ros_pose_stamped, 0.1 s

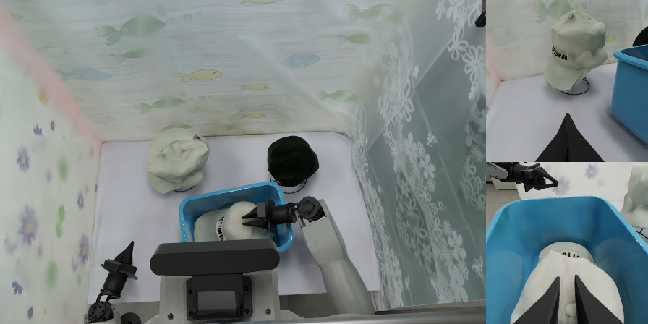R 347 -58 180, -3 91 -41, 100 3 0, 16. L 290 299 155, 94 -33 -11, -33 -94 -1, 0. Camera 70 -33 1408, 36 -2 -93, -4 -100 0
right_pose: {position: {x: 0.3473, y: -0.0577, z: 0.1803}, orientation: {x: -0.583, y: -0.604, z: -0.377, w: 0.391}}
right_gripper: {position: 0.0163}
left_pose: {position: {x: 0.2902, y: 0.2986, z: 0.1551}, orientation: {x: 0.735, y: -0.127, z: 0.657, w: 0.110}}
left_gripper: {position: 0.0000}

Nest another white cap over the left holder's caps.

right_pose: {position: {x: 0.3468, y: -0.0583, z: 0.2116}, orientation: {x: -0.584, y: -0.600, z: -0.381, w: 0.393}}
right_gripper: {position: 0.0000}
left_pose: {position: {x: 0.2902, y: 0.2987, z: 0.1551}, orientation: {x: 0.735, y: -0.127, z: 0.657, w: 0.110}}
